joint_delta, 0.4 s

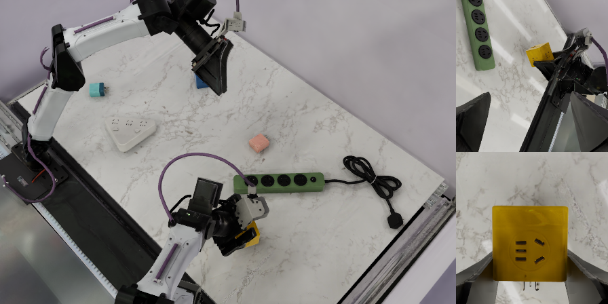R joints 27 54 30 -33 33 44, 225 -266 78, 66 -26 -70, -42 -91 -5, 60. L joints -26 124 135 -54 50 -15, 395 -37 296, 9 -89 -44, -59 -41 70, 82. Camera -149 -602 1175, 40 40 -83, 71 -70 0

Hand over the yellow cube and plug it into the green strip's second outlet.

R465520567726316320458 L493521492509488492499
